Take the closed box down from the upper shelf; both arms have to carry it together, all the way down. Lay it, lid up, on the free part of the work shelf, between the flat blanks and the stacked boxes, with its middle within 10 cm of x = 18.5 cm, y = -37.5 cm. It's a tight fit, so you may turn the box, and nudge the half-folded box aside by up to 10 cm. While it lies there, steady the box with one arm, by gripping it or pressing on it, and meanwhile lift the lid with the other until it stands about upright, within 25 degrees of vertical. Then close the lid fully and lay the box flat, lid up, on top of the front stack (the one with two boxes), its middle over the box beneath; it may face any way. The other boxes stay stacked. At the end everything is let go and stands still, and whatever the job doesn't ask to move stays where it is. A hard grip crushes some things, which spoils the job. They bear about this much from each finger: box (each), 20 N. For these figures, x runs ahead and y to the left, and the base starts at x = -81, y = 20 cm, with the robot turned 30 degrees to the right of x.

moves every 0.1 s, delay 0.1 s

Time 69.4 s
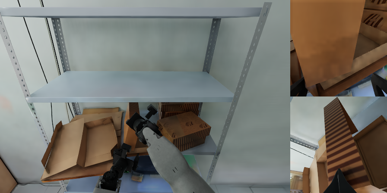C528 R483611397469539587570571494000e561639275 L479659390530525592593514466088e457657232 E500528

R490503498499499496500 L497499500
R491503499499499496500 L498499500
R494504499498499497500
R497505499
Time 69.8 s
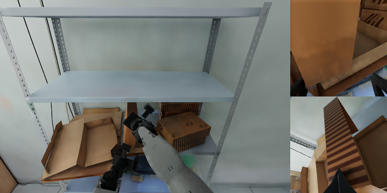C528 R481610397470540586572569493000e559638276 L479659390530525592593514466088e457657232 E500528

R498505499
R499505499
R499505499
R499506499
R499505499
R499505499
R500504499
R500504499
R500503499
R499503499
R499503499
R499502499
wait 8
R513506500500500505500 L500499502
R527512501501499509500 L499499503
R533514501501500509500 L499499503
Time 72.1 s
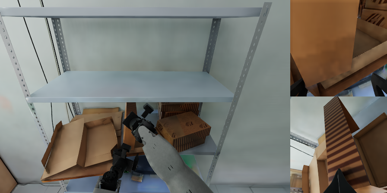C528 R481610396464538585568574496000e561640274 L479659390530525592593514466088e457657232 E500528

R539521502500502509500 L500499502
R534523500500500512500e515516472 L501499502
R525519498501499512500e509514473 L502498501
R523523497501500512500 L502498501
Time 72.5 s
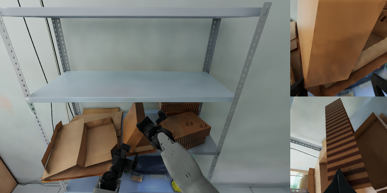C528 R496619398461532586557582495000e568645266 L478660391529525592593514467088e457657232 E500528

R520523497502500514500 L503498501
R519521498502501511500 L503497501
R519526498503504511500 L503497500
R516526498505506513500 L503498500
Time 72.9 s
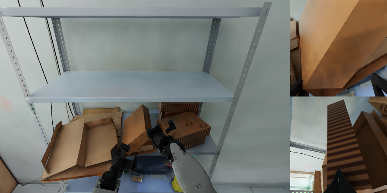C528 R504628398458524588543590496000e570650257 L478660391529526592593514467088e457657232 E500528

R511520497504505510500 L502498500
R508521497503505510500 L501498500
R504518498506506513500 L500498500
R501512498505505511500e482505483 L500498500
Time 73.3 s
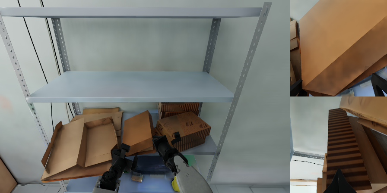C528 R510639398463513592528596498000e569653249 L478660391529526592593514467088e457657233 E500528

R499520497503503511500e482504484 L498498500
R496519499505502513500 L498498500
R496512500504502511500 L499498500
R495513499503501509500 L499498499
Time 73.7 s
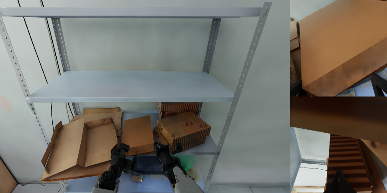C528 R512654397466508594515599496000e564654243 L476660391529526592593515467088e456657233 E500528

R493507500505500510500 L499499499
R494499502505499508500
R493498502504499506500e500498503
R494499502503499506500e501498504 L499502499
